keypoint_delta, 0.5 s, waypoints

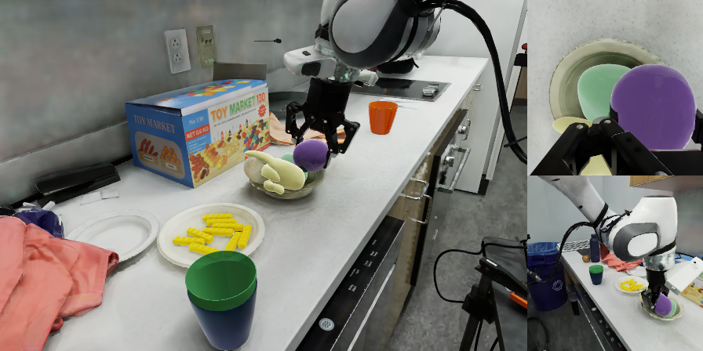R 84 291 641, -19 98 10, 85 22 -48, 61. Camera 361, -2 45 89, 100 4 0

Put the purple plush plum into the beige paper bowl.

R488514501536510483468492519
